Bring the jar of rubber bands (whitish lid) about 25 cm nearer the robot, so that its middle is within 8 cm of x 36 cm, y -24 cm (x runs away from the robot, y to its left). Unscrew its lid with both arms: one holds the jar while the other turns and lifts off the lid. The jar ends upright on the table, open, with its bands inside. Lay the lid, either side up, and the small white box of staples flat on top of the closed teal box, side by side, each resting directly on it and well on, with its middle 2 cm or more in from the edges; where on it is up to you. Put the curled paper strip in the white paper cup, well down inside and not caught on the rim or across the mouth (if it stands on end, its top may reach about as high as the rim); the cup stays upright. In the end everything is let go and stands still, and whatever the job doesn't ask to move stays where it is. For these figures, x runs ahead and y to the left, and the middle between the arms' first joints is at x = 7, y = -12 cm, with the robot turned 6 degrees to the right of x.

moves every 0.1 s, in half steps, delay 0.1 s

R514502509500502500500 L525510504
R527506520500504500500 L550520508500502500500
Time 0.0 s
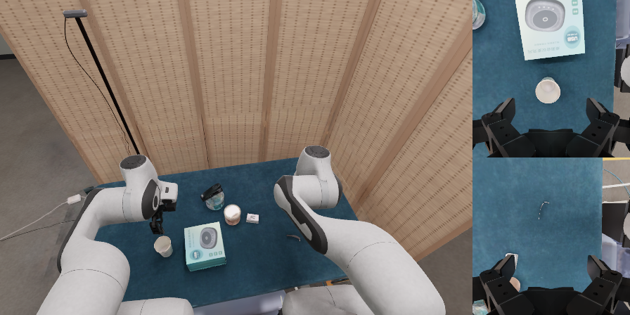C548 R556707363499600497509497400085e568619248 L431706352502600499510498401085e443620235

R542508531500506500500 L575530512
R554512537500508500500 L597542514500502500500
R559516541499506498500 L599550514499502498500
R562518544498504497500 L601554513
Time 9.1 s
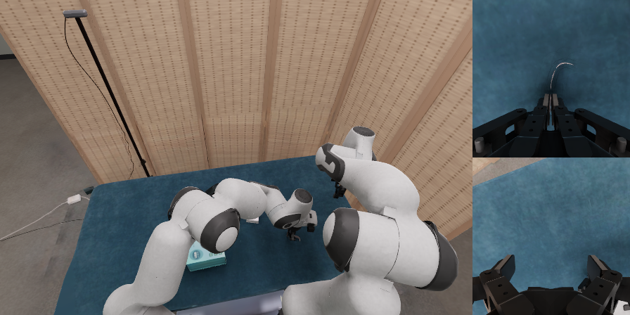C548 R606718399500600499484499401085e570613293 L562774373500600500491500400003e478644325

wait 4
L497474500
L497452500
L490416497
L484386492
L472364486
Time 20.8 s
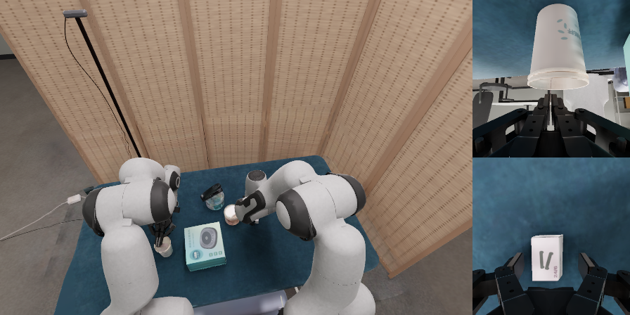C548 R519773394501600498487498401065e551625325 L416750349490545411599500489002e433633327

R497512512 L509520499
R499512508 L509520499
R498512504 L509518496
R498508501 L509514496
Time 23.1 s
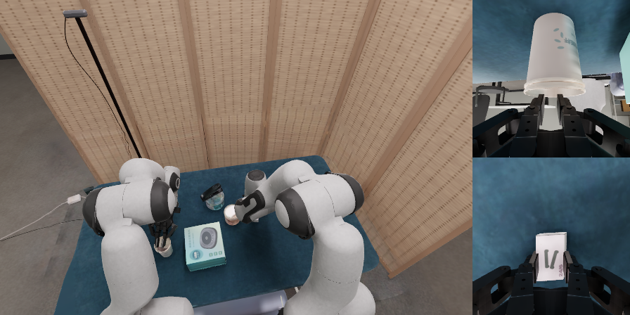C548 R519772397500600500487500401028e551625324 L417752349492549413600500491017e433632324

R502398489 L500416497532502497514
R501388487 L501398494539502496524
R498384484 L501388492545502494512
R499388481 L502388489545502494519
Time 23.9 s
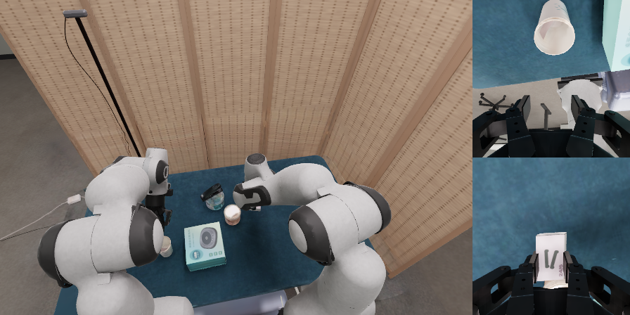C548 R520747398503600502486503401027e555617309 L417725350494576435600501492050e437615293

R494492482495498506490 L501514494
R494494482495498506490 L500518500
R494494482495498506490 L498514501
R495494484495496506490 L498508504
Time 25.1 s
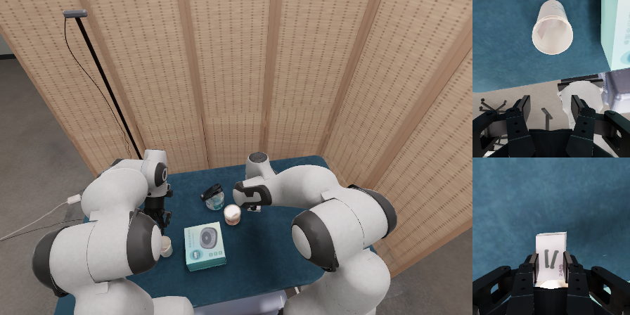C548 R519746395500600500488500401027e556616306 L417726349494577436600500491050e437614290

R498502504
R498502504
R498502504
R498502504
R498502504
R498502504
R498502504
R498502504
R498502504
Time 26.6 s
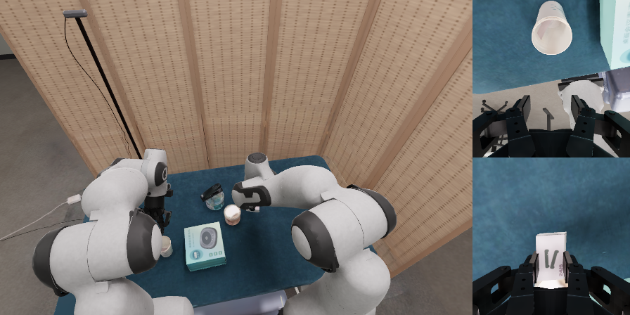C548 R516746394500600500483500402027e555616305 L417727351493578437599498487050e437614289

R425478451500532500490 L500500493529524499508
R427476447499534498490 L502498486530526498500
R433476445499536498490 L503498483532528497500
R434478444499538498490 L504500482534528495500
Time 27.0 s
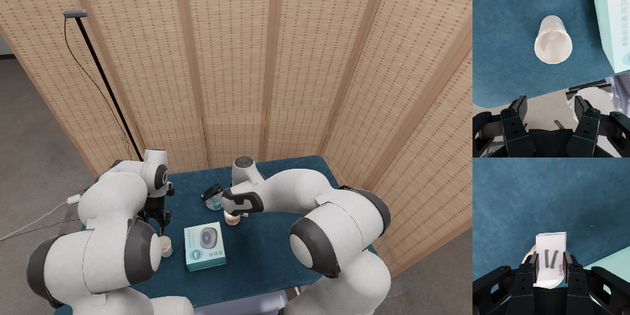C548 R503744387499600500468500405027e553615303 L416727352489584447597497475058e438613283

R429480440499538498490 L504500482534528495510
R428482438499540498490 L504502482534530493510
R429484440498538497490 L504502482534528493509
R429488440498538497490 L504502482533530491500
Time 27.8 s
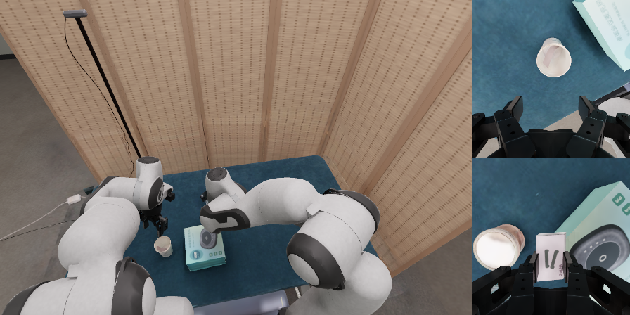C548 R479742371499600501438500422027e549615300 L415726352488596474586497449067e440612262

R445510466498530497490 L512504486539536479518
R458520476498524497490 L514504485538536477509
R472532488498516497490 L519504486535532477508
R482540499499512496490 L525504487532526477500
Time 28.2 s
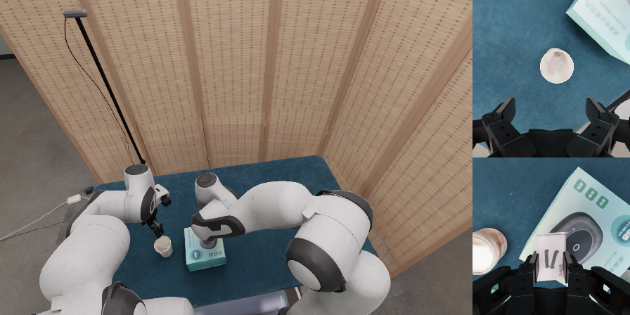C548 R472743365498600500429499430027e547616300 L413726352492599489575499434085e440614252

R486546505499508496490 L530504490523516481500
R490546507502504496490 L530504493517510485500
R491536509 L529504496513504491500
R493522510504502495490 L529504499511502492500
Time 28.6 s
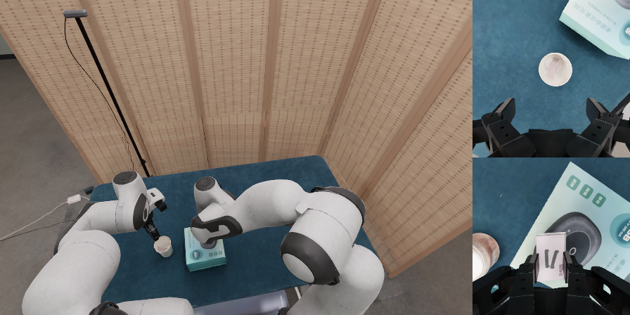C548 R471749364498600498427497431027e545617303 L414726351497600495570499429085e438616247

R495512511504502495490 L528506497510500493500
R495504511504502495490 L526506496510500493500
R497506510504502495490 L521504495510500493500
R499506508504502495490 L515500494506500495500
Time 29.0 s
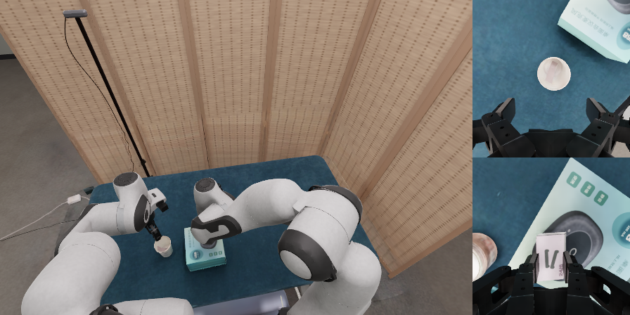C548 R471749365498600499427498431027e545617304 L416727351499600498570499429085e438616245

R497506507502502496520 L506498495
R499506506500502497520 L502496499
R501506504500502497520
R502506503499502498514 L498500504
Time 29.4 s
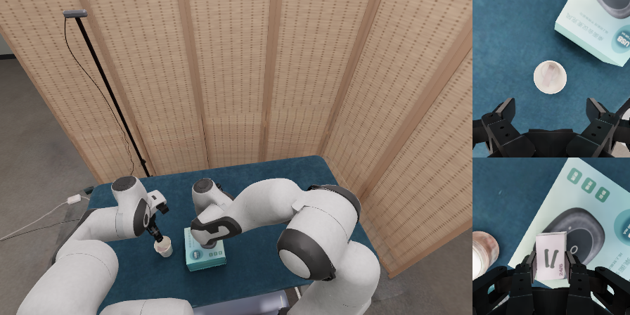C548 R471750365500600500427500432045e544618305 L417726350500600501570500429085e438617242

L498502504
L498502504
R502494499 L498502504
R500494497 L498502504
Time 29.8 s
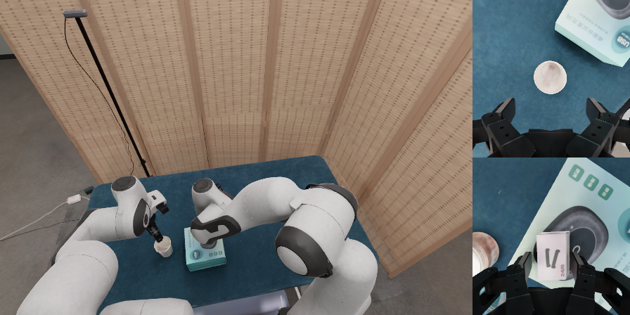C548 R471751366500600499426500432047e544618306 L417726350500600501570500429085e438618242

R502494496 L498502504
R503494498 L498502504
R503496498 L498502504
R503496498 L498502504
R503472498500500500516 L498502504
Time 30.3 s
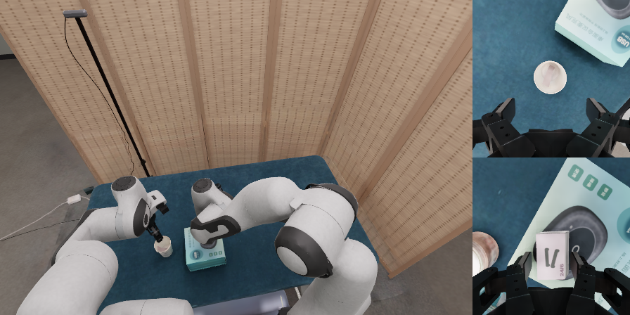C548 R470751366500600499426500432047e544618306 L417727350500600500570500429085e438617242

R503452498500500500516 L498500504
R502446499501500502516 L498500504
R500442497501500502526
R501448492500500503522
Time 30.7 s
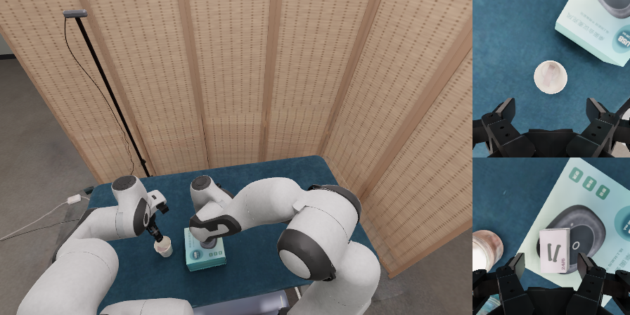C548 R471745367501600501426502432063e545617304 L417727351500600500570500429085e438617243

R500456490498500504522
R499462488498498504512
R498470487
R498474487495498504500
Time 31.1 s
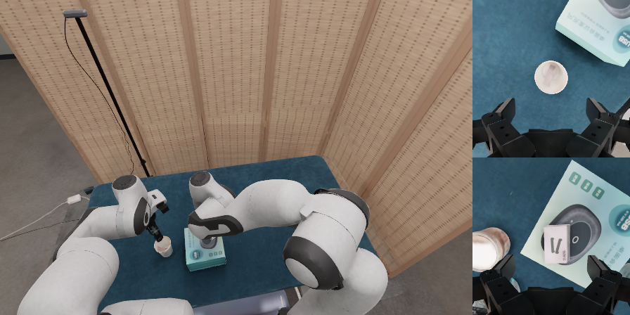C548 R471740367502600502426503433085e547616300 L417727351500600500570500429085e438617243

R496476488495498504500
R496476488495498504500
R495476489496496505500
R496482488496496505500
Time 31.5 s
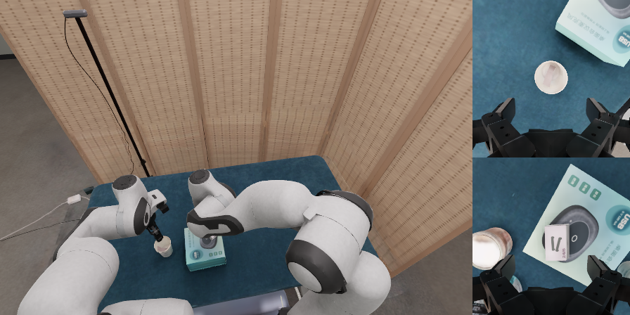C548 R471737367502600502425503433085e548615298 L417727351500600500570500429085e438617243

R496486488496496505500
R496492488495496504500
R496494488495496504500
R496494488495496504500
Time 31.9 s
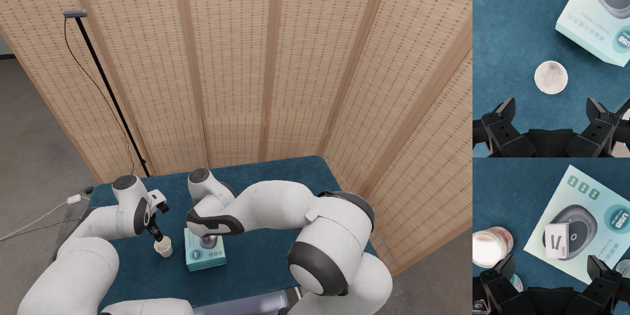C548 R471736367502600502425503433085e548615298 L417727351500600500570500429085e438617243

R496494488496496505500
R497496490496496505500
R500496493
R502498496
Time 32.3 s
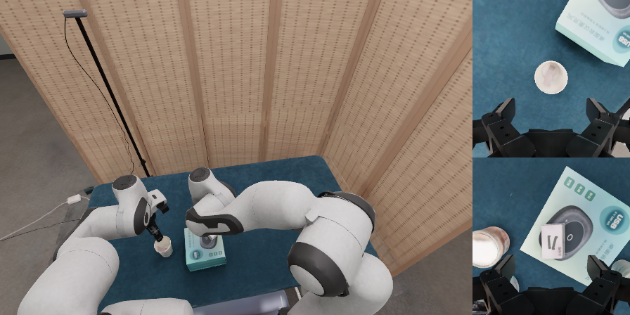C548 R470735366500600500427500432085e548615297 L417727351500600500570500429085e438617243

R506500498
R506502498
R507504500
R506504501
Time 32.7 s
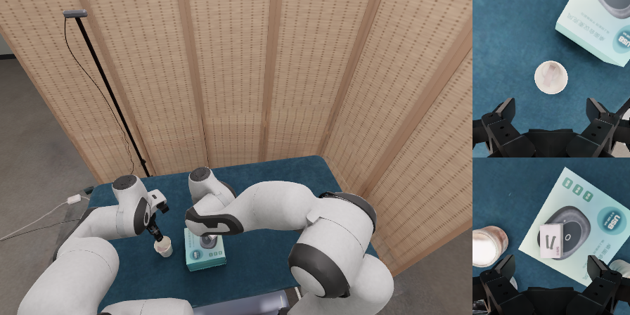C548 R470735366500600500427500432085e548615297 L417727351500600500570500429085e438617243

R503502500
hold
hold
hold
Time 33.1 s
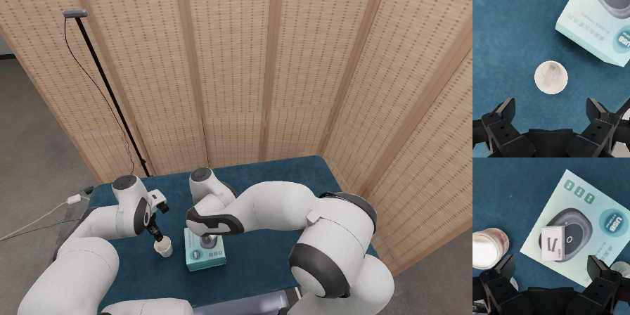C548 R471735366500600500427500432085e549615297 L417727351500600500570500429085e438617243

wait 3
R509502506496508495500
R517504510491514491500
R532504517482526486500
R538504522477534482500
R540504531473540480500
R537510537469544478500
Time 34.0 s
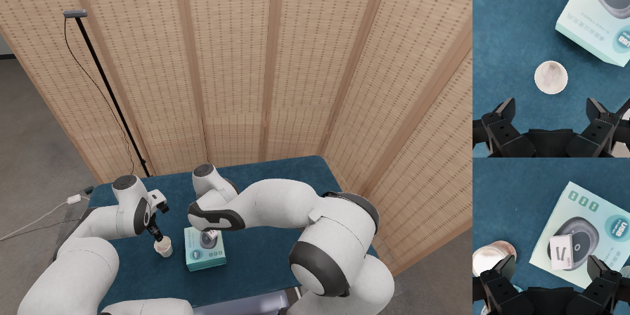C548 R478734366506599491419500441085e549615299 L417727351500600500570500429085e438617243

R535516541465546479500
R534522544463548480500
R533526545462548481500 L508500497
R534526544460548482500 L514500495500502500500
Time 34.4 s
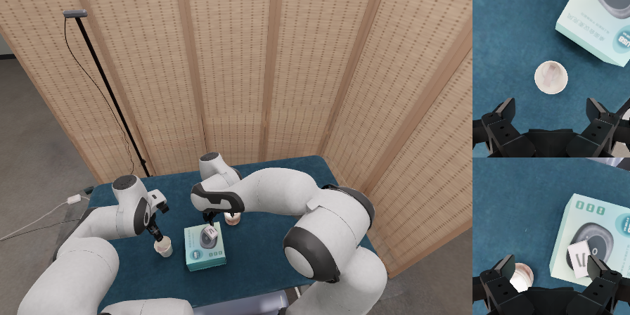C548 R486735370510596473409498459085e548617306 L417727351500600500570500429085e438617243

R534524544461548484500 L523500494500504500500
R536524543461548484500 L530500493500506500500
R536524543459546485500 L534500493500508500500
R538524542458546486500 L539500492500510500500
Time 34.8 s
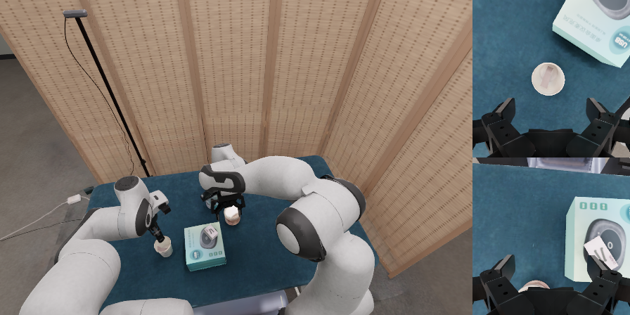C548 R493736373507588454402497480085e548621316 L420727350500600500569500427085e438618242

R538526542459546488500 L546498492500512500500
R539526543459546491500e485558588 L550498491499512498500
R541528542459546491500e485560585 L555498490499512498500
R542528544457544492500 L555498487499512498500
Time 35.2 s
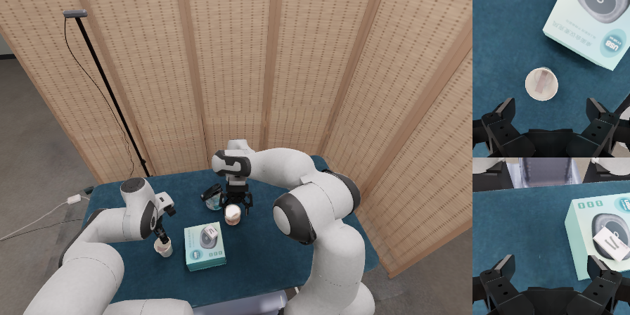C548 R500738377494577437400495503085e548626325 L425727349500600500565500424085e438619239

R541530542458542493500 L557498486499514498500
R539532541458542493500 L558498485499514498500
R539534541458542496500 L561498485500514500500
R541536539457542499500e502574580 L561498485498514501500
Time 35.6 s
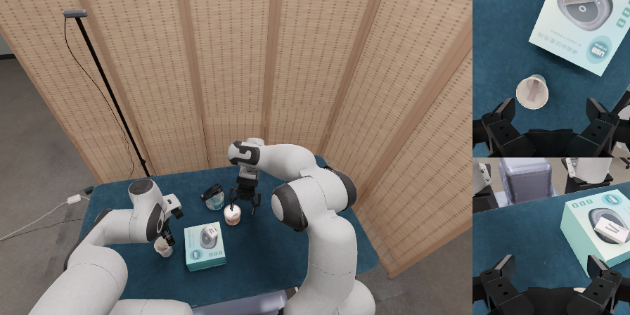C548 R506740381478564426403494524085e550632334 L432727348500600501560500420085e437620237

R538538539457542502500e501576576 L563498484498514501500
R537540537457540502500 L563498484497512500500
R530546535459536505500 L561498485497512500500
R525548531459536508500 L561498485497512500500
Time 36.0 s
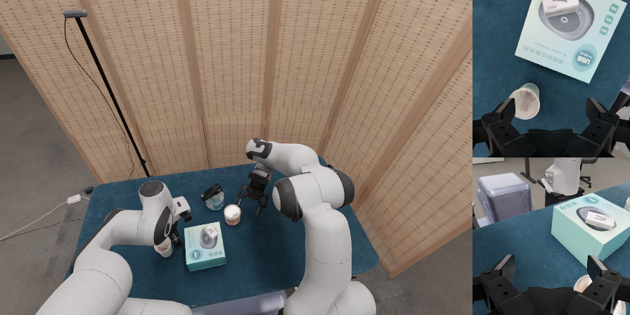C548 R512743385457548423411494546085e553639342 L440727346500600501554500416085e436621235

R520548528463538507500 L560498484500512500500
R519548526466542505500e506560545 L560498484500512500500
R514546522474546502500e497536527 L560498484500512500500
R511546515480548497500 L560498484498512501500
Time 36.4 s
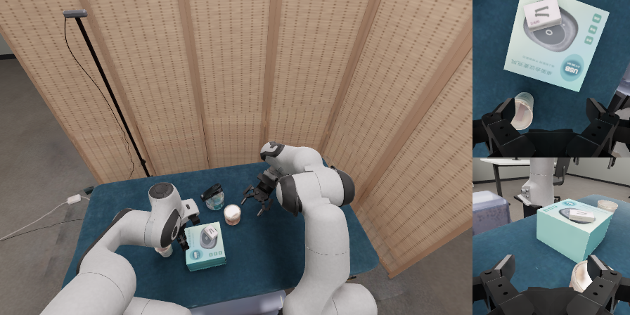C548 R514748390436533431425493566085e557645348 L448728345500600501549501413085e434621234

R505546504484548495500 L555498484497510500500
R502548499487548492500 L554498486497510500500
R498546494487550492500 L549498486497508500500
R497542492488550494500 L547498486498508501500
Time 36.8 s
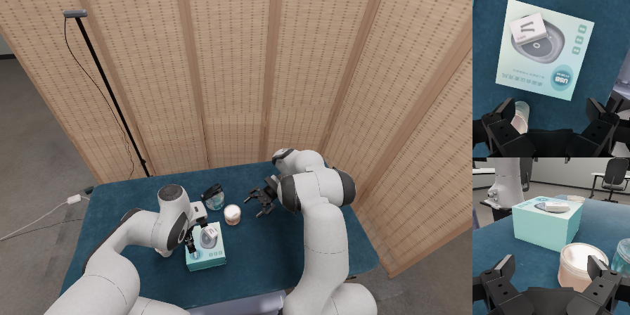C548 R514754393419529449446495584085e558646348 L454728343500600501544500410085e432622233

R496538491489552495500e490474480 L545498487498508501500
R496538488490552497500e488474479 L542498487498508501500
R495540486493552497500 L541498488497508500500
R491544484495550496500 L538498487497506500500
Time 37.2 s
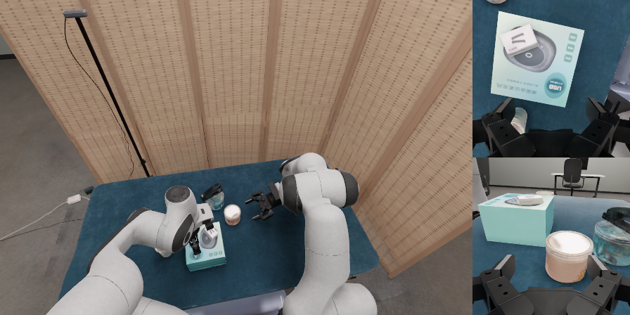C548 R512760395407526474473498596085e558643347 L459728342500600501540501408085e431622234

R487546485495550496500 L529498492
R485542483495544496500 L521498492
R487532482495532496500 L515498494
R487526485496526498500 L514498495
